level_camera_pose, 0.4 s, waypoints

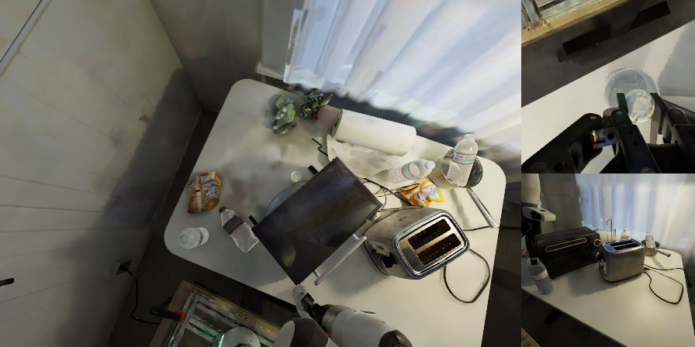R 139 710 -246, -16 97 -16, -67 1 74, 27. Camera 898, -1 98 21, 100 1 0
R535677189484597484433501574027

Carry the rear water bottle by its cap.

R534677189483597485433500574058
